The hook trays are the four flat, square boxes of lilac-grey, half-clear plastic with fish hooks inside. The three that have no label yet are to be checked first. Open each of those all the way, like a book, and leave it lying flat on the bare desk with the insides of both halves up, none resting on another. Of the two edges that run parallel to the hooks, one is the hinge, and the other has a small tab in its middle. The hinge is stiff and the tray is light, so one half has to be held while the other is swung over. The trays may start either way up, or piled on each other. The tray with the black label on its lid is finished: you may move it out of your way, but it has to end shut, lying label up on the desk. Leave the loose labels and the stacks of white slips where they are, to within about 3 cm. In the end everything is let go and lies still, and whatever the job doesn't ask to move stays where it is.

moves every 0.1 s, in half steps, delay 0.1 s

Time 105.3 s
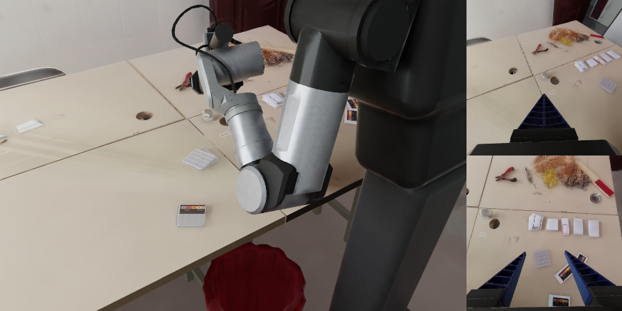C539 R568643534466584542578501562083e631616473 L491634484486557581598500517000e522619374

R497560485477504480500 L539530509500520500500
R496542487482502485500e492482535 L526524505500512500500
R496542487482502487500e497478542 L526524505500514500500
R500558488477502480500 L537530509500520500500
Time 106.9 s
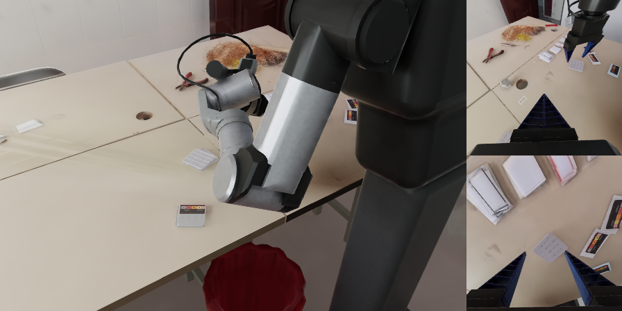C539 R567674526501600501600499494083e616603490 L518653492526555580595500469000e513615372

R499500496500608502500e513516486 L545536512500522500500
R499500496500598502500e514510490 L539534511500520500500
R504500503500578500500 L533530510498518500500
R500500498500564500500 L525524509500514500500
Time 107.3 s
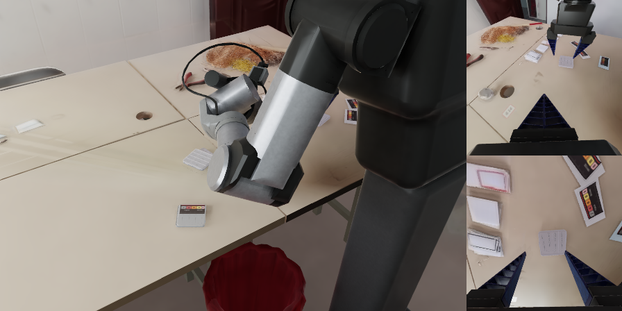C539 R566674526501600500569500427083e617606487 L527660494538554575589501455000e510615377

R498500498500536502500 L515512505500508500500
R498500498500528502500e517498507 L512512502498506498500e482492509
R500500500500536500500e518496511 L515510505500508498500e477490512
R504500503500530498500 L511514504500508502500
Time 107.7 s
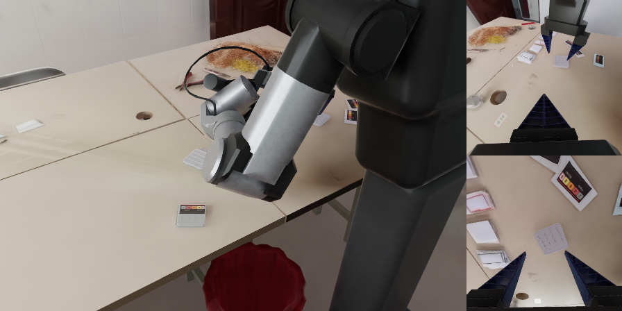C539 R566674525500600500542500409083e618607485 L531663495543554572586500449000e508614380

R500500498500524500500 L512510502
R500502498500524500500 L510508502500504500500
R498502498500522500500e516496511 L510508502500506500500e480490509
R498500498500522500500e521492518 L508508503e476488512
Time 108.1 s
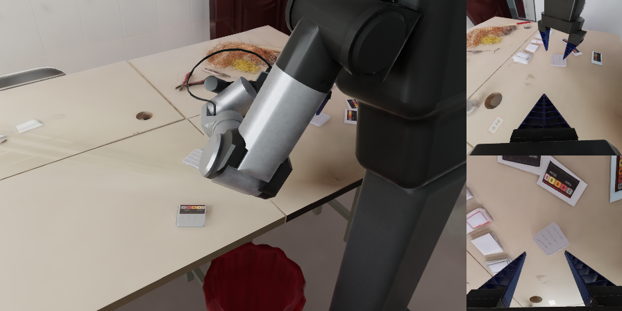C539 R566674525500600500524500403083e619608485 L533664496546554571584500445000e507614382

R503498505502520498500 L508510503500504500500
R498498502500512500500 L508506501
R498500500500550502500
R498500498500594500500e501512482 Le481490503
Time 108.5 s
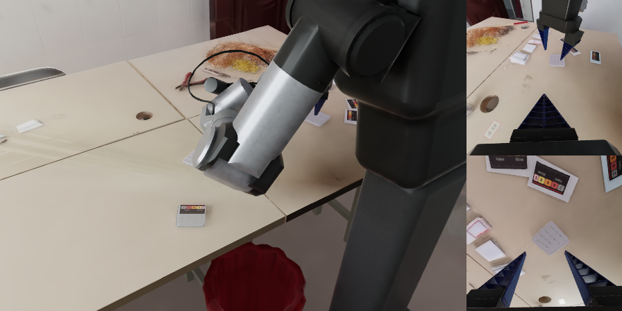C539 R566674526500600500505500400083e621607487 L534666496548554570583500444000e504612383

R499500494500608502500e500514480 Le479486504
R502500500500606500500
R499502496498560500500
R497500495500514502500
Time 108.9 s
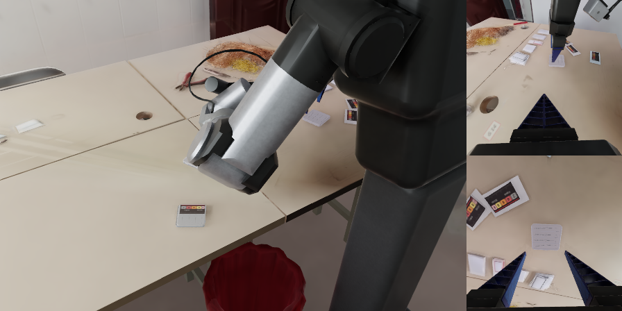C539 R566674526500600500438500421083e619610482 L534665496548554570582500443000e502611384

hold
hold
hold
hold
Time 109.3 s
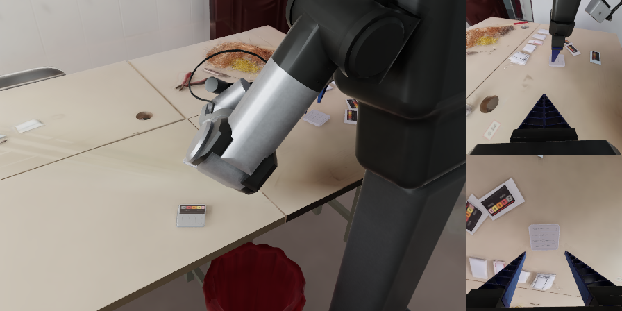C539 R566674525500600500436500423083e619610481 L534666496548554570583500444000e501611384

hold
R500504500
R500510502
R500514500
R500514500e516488523
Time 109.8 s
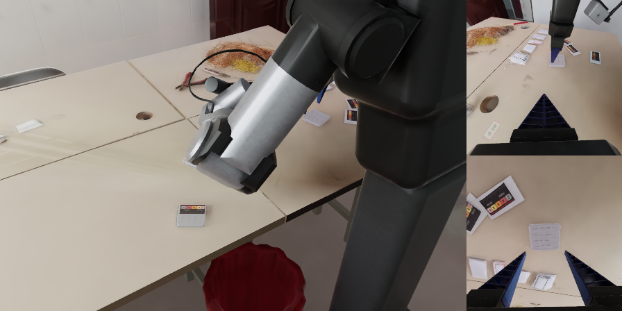C539 R566675526499600500436500424083e619610482 L534666496548554570583500444000e501611384

R500514500e519486528
R505512507
R498512502
R500510502
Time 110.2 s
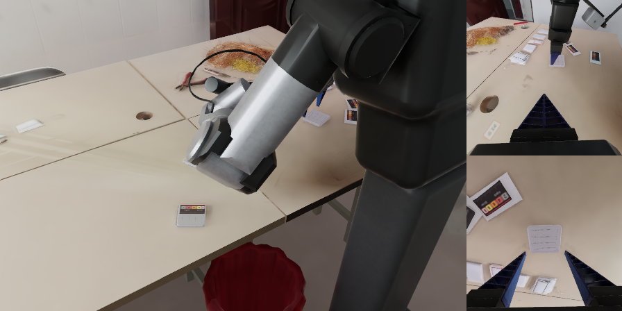C539 R566678526499600500436500424083e622609485 L534666496548554570583500444000e501611384

R500510500e509490518
R498512500e511488520
R505510505
R502508500
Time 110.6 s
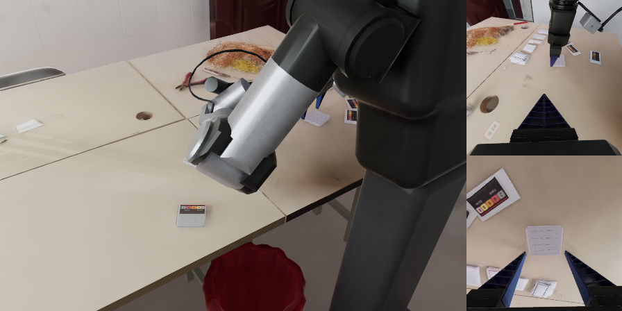C539 R565680526499600500436500423083e623608486 L534666496548554570583500444000e501611384

R502508500
R502510500
R502510500e504490513
R502508498e505490515
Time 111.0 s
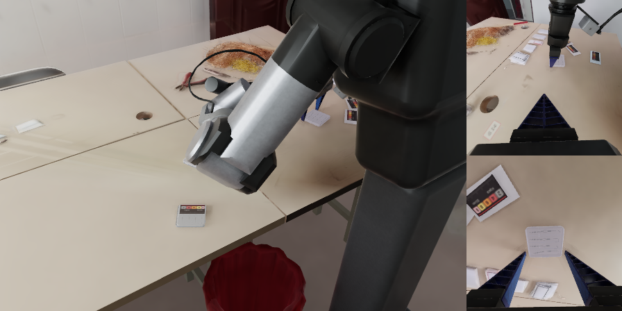C539 R565682526499600500435499424083e623608487 L534666496548554570583500444000e501611384

R504508501
R500500500
hold
R502498498
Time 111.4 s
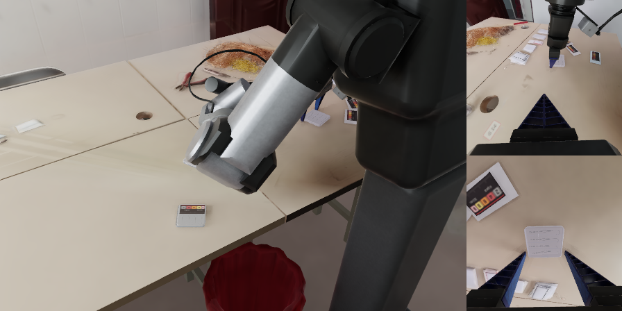C539 R565682526499600500436500423082e624607488 L534666496548554570583500444000e501611384

R500498500
R502494500
R504488501
R504490501
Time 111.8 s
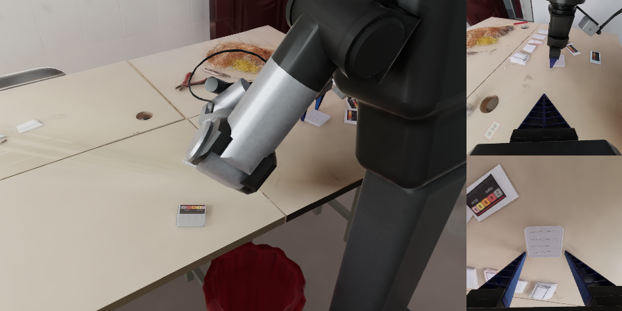C539 R565681526499600500436500423082e624607488 L534666496548554570583500444000e501611384

R502496500
hold
hold
R502500498500500500472
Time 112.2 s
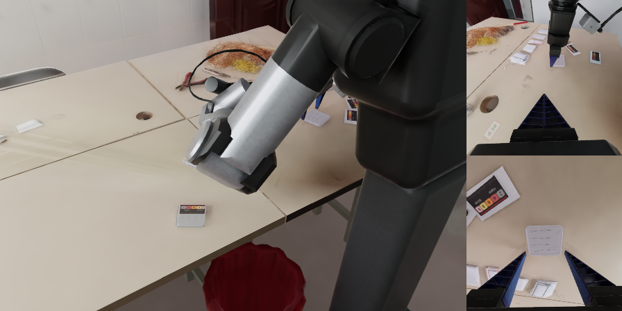C539 R565680526499600500436500423082e624607489 L534666496548554570583500444000e501611384

R502500498500500500472
R504502501500500498483
R502502500500500498488
R502500500500500500488
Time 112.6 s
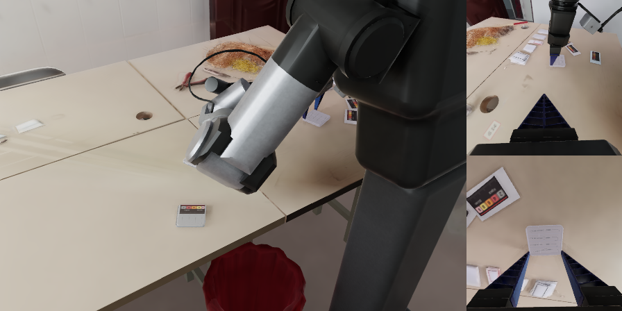C539 R565680526499600500436500423067e625607489 L534666496548554570583500444000e501611384

R502500500500500500488
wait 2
R500476500 L510508510
R500452500 L520514522
R493460503500456502490 L531516530502502498500
R493482505500410502490 L531518532
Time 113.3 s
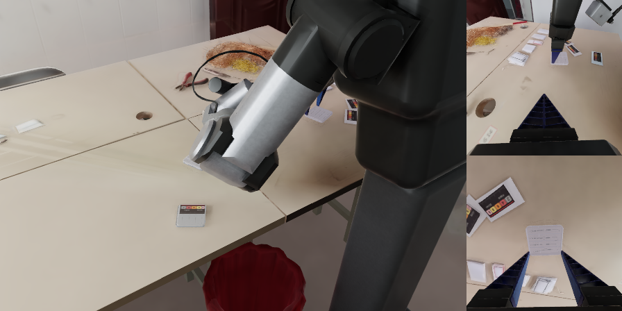C539 R566676525500600499441500419067e625605490 L537667499548554570582500443000e503612387

R499498506502398500490 L531520532e506502536
R499498504502398500490 L533522532502500498500e503500537
R498498502502398500490 L531524532
R497498504502398500490 L531528530
